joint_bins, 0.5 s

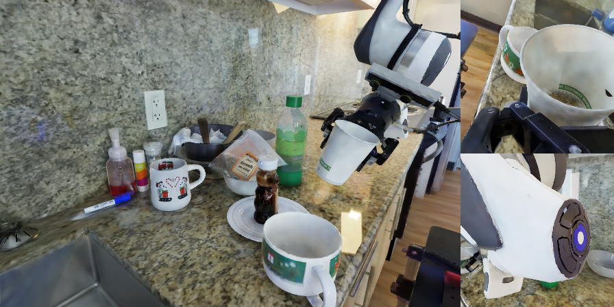R joints -21 9 -22 -141 51 95 -5, 355 -68 163, 13 89 -43, 91 6 40, 76. Camera 206 437 338, 62 -71 -33, -76 -65 -1

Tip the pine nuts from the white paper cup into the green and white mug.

140 107 141 100 168 142 84 220
